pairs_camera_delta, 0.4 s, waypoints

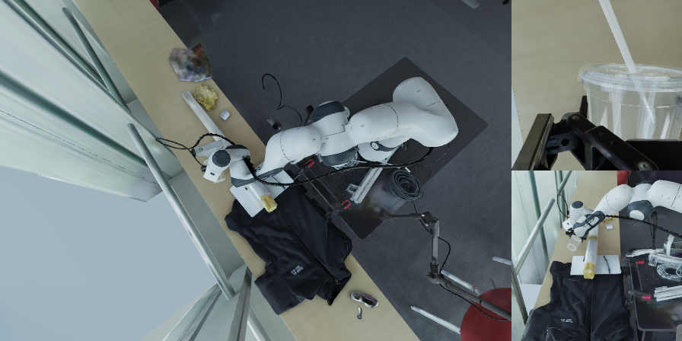R -229 -26 1118, -29 5 96, 89 -35 28, 83. Camera 1102, 0 -28 -96

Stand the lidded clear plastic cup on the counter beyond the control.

position x=-4 y=+2 z=+3 rotation rx=-1.1 ry=+0.7 rz=-0.5
